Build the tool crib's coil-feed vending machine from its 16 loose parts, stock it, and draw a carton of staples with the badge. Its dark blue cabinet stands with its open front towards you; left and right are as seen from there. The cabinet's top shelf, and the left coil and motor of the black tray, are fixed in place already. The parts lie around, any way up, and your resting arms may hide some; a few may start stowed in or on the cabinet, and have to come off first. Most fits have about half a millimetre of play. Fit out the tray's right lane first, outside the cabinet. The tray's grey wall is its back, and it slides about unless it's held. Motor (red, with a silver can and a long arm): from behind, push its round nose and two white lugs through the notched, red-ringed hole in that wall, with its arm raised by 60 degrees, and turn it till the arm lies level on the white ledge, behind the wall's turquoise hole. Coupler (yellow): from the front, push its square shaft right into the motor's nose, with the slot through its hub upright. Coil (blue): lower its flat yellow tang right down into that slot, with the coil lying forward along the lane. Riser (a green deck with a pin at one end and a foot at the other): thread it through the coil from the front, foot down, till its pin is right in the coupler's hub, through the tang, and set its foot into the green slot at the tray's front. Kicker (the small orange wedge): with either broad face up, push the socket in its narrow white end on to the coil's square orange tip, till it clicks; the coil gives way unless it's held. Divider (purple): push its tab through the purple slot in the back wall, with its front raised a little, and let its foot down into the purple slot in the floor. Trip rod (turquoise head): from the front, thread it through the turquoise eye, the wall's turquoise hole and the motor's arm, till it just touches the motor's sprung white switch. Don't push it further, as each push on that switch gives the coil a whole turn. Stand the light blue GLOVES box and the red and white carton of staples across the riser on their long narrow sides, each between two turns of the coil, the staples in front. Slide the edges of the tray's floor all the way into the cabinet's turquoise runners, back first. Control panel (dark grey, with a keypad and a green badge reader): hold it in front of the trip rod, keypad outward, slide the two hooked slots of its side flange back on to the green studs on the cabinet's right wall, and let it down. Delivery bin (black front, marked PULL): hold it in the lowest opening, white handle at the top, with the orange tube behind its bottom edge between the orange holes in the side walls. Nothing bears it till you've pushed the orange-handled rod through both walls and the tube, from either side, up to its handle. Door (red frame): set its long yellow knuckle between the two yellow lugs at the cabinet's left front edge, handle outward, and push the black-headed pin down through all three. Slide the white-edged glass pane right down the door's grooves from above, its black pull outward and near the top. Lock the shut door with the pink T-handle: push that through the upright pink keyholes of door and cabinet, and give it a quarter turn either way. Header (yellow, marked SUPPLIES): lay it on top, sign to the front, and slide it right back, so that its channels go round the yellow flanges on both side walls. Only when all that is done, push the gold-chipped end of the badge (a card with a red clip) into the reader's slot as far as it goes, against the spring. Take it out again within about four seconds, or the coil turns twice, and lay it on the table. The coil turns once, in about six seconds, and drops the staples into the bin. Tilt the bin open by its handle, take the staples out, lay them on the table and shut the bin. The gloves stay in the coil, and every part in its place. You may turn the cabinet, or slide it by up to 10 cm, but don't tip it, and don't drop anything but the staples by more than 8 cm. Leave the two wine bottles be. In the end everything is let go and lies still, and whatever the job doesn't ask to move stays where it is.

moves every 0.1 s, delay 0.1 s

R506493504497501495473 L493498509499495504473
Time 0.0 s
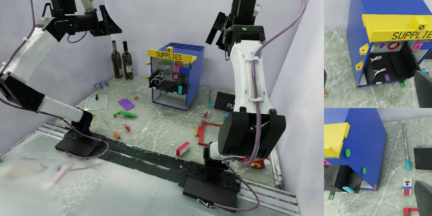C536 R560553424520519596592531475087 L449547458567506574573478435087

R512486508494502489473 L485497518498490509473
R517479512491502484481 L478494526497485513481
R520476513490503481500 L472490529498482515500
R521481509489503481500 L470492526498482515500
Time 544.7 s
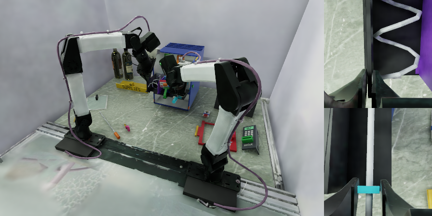C536 R525620445529556578593502463018 L484611465523582553592501460004

R502497509 L503499508
R501497506 L502499505
R501497505 L501498504
R501497505 L501498504
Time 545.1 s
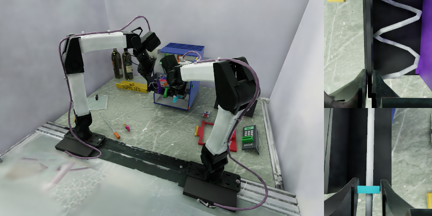C536 R525620447530556578593502463018 L485611467523582553591501460004

R501497505 L501498504
R501497505 L501498503
R500498504 L502498502
R500498503 L501498501
R499498502 L501498501
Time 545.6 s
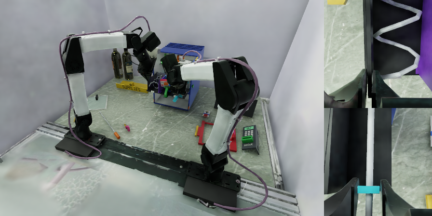C536 R526620448530556577593501464018 L485611467523581553592500460004

R499499501 L500498501
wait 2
R499501501 L500501501
R500504502 L500503502
R500506502 L500505503
R500508502 L500508503
R499509501 L500508502
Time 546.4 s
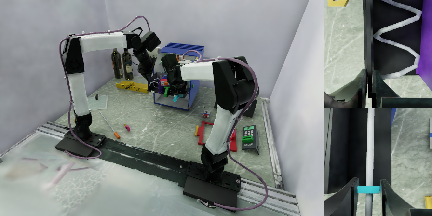C536 R526619448530556578593500464018 L485611468523581554592500460004

R499509500 L500508501
R499509499 L500508500
R499509499 L499508500
R499508499 L499508500
R499509499 L499508500
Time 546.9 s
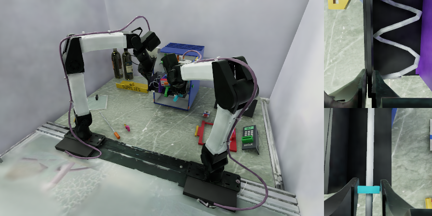C536 R526619449530555578593500464018 L485611468524581554592500460004

R499508498 L499508499
R498507497 L499506498
R498506497 L499504497
R498505496 L499504497
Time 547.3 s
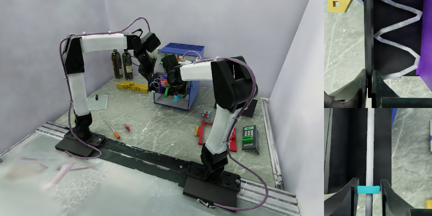C536 R526620450530555578593500464018 L486612469523580555592500461004

R499504496 L498504496
R500504496 L498503496
R500504496 L498503496
R500503496 L498503496
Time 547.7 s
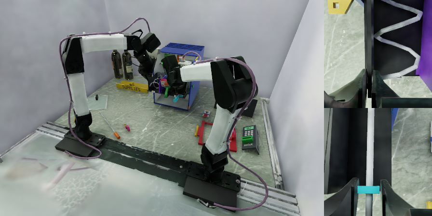C536 R526621450531554578593500464018 L486612469524580556592500461004

R500503496 L498503496
R500503496 L498502496
R500503496 L498502497
R500503496 L498502497
R500503496 L498502497
R500503496 L498502497
R500503496 L498502497
R500502496 L498502497
R501502497 L498502497
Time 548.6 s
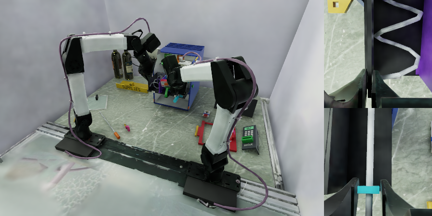C536 R526621450530554579593501464018 L486612469523580556592500461004

R501502497 L498502498
R501502497 L498501498
R501502498 L499501498
R502502501 L500500502
R503501504 L502500505
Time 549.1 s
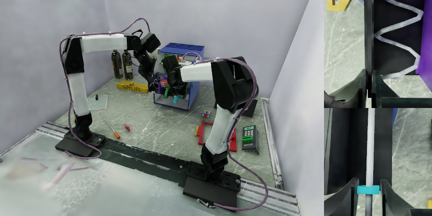C536 R526621449530555578593501464018 L485612469523580555592500461004

R504501505 L502500507
R503501508 L504499509
R505500510 L505499512
R505500511 L506499512
R506500514 L506500513
R507499517 L508499516
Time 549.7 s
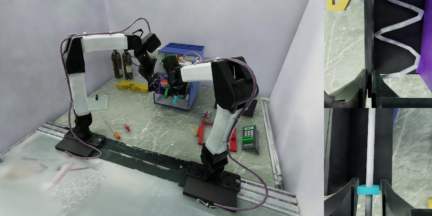C536 R526621449529556578593502464018 L485612469522581554592501461004

R507498518 L508499517
R508498520 L509499520
R509498522 L510499521
R509497522501501497490 L510498521503500498497
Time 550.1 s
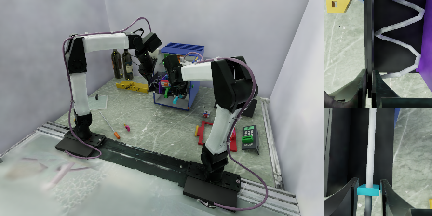C536 R526622450527557577594503465018 L486613470522582552592501460004

R509497521501501497490 L510498519503500498497
R508497519502501497490 L509497517504500498497
R508497518502501497490 L509497517504500498497
R508497517503501497490 L508497516504500498497
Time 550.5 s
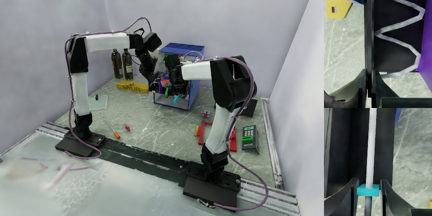C536 R527622451527558577594503465018 L486613471522583552592500460004

R508497517503502497490 L508497516504500498497
R508497517503502496490 L508497516504500498497
R508497517503502496490 L508497514504499498497
R508497516502502496490 L509498512504499497497
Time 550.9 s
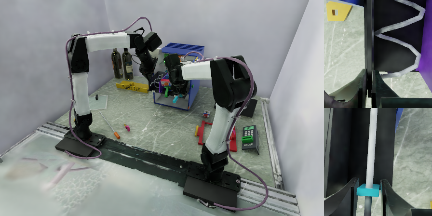C536 R526622451526558577594503466019 L486613471522583551591501459004

R509497516502502496490 L508498512504499497497
R509497516502502496490 L508498512504499497497
R509497516502502496490 L509498511504499497497
R508496515501502496490 L507497511503498497497
R507495515500502496490 L507497510502498497497
R506493514499502496490 L506497510501498497497
